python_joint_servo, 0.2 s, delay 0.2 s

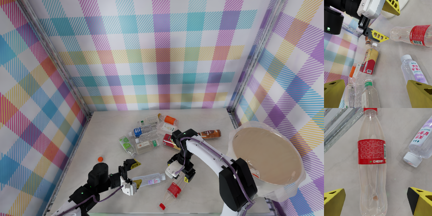R joints 31 102 82 -80 -19 -108, 220 -113 118, -32 20 -93, 67 74 -7, 77. L joints -32 47 23 2 31 66, 204 81 183, 41 -85 -33, -64 -2 -76, 79. Camera -63 -51 888, 70 2 -71, 0 -100 -3
right.servo_j([0.536, 1.786, 1.431, -1.394, -0.331, -1.880])
right.gripper.move(0.077)
left.servo_j([-0.555, 0.824, 0.398, 0.040, 0.533, 1.155])
left.gripper.move(0.079)

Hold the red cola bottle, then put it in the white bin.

right.servo_j([0.543, 1.805, 1.428, -1.408, -0.362, -1.909])
right.gripper.move(0.078)
left.servo_j([-0.564, 0.809, 0.395, 0.144, 0.560, 1.153])
